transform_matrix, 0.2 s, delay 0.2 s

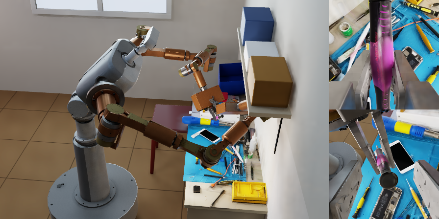R 734 -46 263, -41 62 -67, 90 39 -20, 36. L 703 -16 207, 45 -51 -74, -74 -67 1, 11. Base. Camera 609 -1595 1325, -9 82 -56, 99 11 0
right matrix: -0.135 0.901 -0.413 0.734 0.682 0.386 0.620 -0.046 0.718 -0.198 -0.667 0.263; gripper: 0.036
left matrix: 0.497 -0.743 0.448 0.703 -0.541 -0.670 -0.508 -0.016 0.678 0.010 -0.735 0.207; gripper: 0.011
base: 0.000 0.000 0.000

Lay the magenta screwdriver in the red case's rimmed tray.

right matrix: -0.137 0.902 -0.409 0.737 0.675 0.387 0.628 -0.047 0.725 -0.191 -0.662 0.274
left matrix: 0.508 -0.734 0.450 0.706 -0.543 -0.679 -0.495 -0.011 0.669 0.007 -0.744 0.205; gripper: 0.006
